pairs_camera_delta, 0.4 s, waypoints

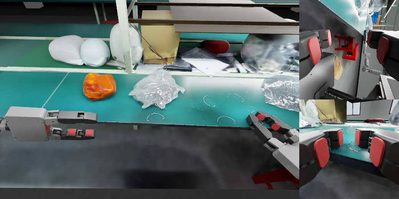R 538 84 732, -35 -65 68, 93 -25 25, 43. L -260 126 652, 93 9 37, 33 -66 -68, 106. Base. Head 0 46. Camera 607, 0 -69 -72

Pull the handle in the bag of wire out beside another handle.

R: position x=+2 y=+0 z=+1 rotation rx=+0.1 ry=+0.4 rz=-0.3 grip=+8 | L: position x=+0 y=-1 z=-1 rotation rx=+0.2 ry=+0.2 rz=-0.4 | base forward=+0 left=+0 turn_left=+0.1 | head pan=+0.0 tilt=-0.2
